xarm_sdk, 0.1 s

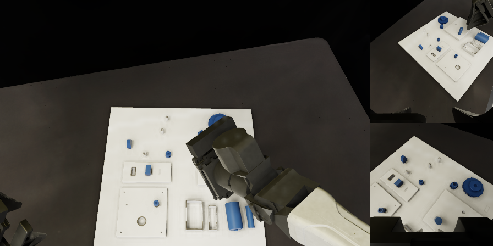R 319 -107 89, 59 25 -77, 40 -92 1, 27. L 298 252 170, 38 -62 -68, -86 -52 0, 74. Camera 141 20 744, 44 -14 -89, -25 -97 3
right.set_servo_cartesian([319.5, -107.4, 89.0, 179.5, -39.7, 24.0])
right.set_gripper_position(315)
left.set_servo_cartesian([298.3, 252.2, 169.8, 179.8, -46.8, -58.7])
left.set_gripper_position(850)

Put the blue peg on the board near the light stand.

right.set_servo_cartesian([330.6, -113.8, 87.2, 179.5, -41.2, 23.0])
right.set_gripper_position(313)
